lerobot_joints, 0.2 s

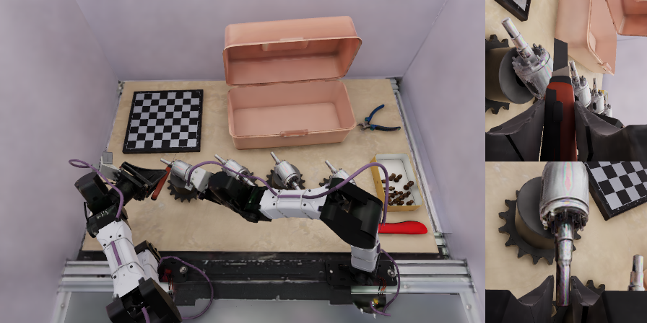R joints 68 109 66 13 15 -16, 244 149 96, 55 67 -49, 83 -43 35, 17. L joints 35 42 25 -18 55 -40, 241 284 167, 84 -41 -35, 15 -44 89, 31. Camera -145 12 977, 47 3 -88, 2 -100 -3
{"right_j1.pos": 67.9, "right_j2.pos": 108.8, "right_j3.pos": 65.8, "right_j4.pos": 13.4, "right_j5.pos": 15.3, "right_j6.pos": -16.2, "right_grip.pos": 19, "left_j1.pos": 34.9, "left_j2.pos": 42.0, "left_j3.pos": 24.8, "left_j4.pos": -18.2, "left_j5.pos": 54.7, "left_j6.pos": -40.4, "left_grip.pos": 35}

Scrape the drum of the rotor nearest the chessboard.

{"right_j1.pos": 68.2, "right_j2.pos": 107.1, "right_j3.pos": 64.4, "right_j4.pos": 13.4, "right_j5.pos": 15.4, "right_j6.pos": -15.9, "right_grip.pos": 50, "left_j1.pos": 33.1, "left_j2.pos": 41.6, "left_j3.pos": 30.7, "left_j4.pos": -24.5, "left_j5.pos": 54.0, "left_j6.pos": -40.4, "left_grip.pos": 0}
